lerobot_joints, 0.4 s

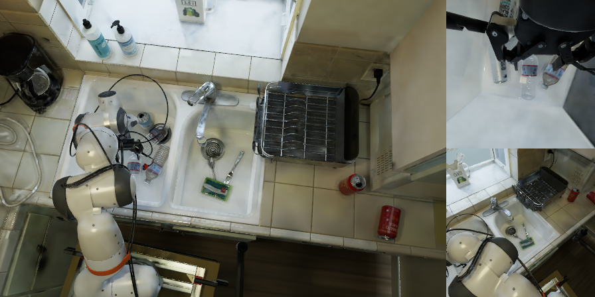R joints 15 36 7 -104 -3 109 9, 460 193 -127, -50 -14 -85, 25 -97 1, 88. Camera 175 -305 1289, 29 6 -96, 21 -98 0
{"j1.pos": 14.7, "j2.pos": 36.3, "j3.pos": 7.2, "j4.pos": -103.8, "j5.pos": -2.9, "j6.pos": 109.0, "j7.pos": 9.3, "grip.pos": 100}

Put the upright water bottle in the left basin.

{"j1.pos": 14.3, "j2.pos": 22.6, "j3.pos": 8.2, "j4.pos": -106.6, "j5.pos": -1.0, "j6.pos": 98.5, "j7.pos": 9.4, "grip.pos": 100}
